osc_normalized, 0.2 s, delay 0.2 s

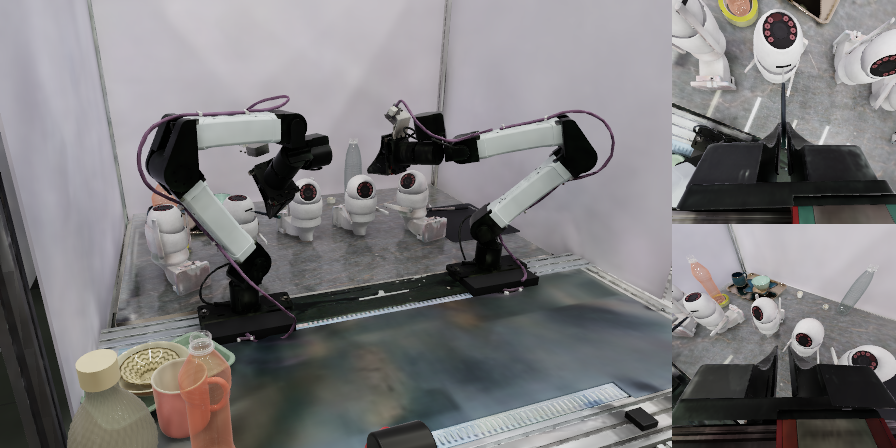R 224 -85 245, 86 49 -16, 50 -87 1, 16. L 143 211 185, 70 22 -68, 41 -90 13, 7. Camera -951 423 584, 88 -30 -37, -32 -95 0

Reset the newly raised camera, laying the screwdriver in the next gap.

[0.000, 0.000, 0.000, 0.000, 0.000, 0.000, 0.63, 0.000, 0.000, 0.000, 0.000, 0.000, 0.000, 1.00]
